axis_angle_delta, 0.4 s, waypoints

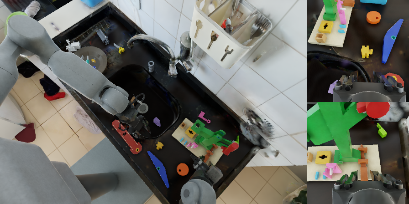R 492 -291 223, 52 6 -86, 10 -100 -1, 33. L 372 -28 208, 10 -50 -86, -97 -23 2, 39. Camera 293 -157 1080, 23 25 -94, 73 -68 0

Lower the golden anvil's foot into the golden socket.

right position: 0.0 0.0 0.0; rotation: -0.89 0.39 0.25 0.4; gripper: 3.4
left position: 0.3 -1.4 0.0; rotation: 0.97 0.15 0.19 1.3; gripper: 4.0
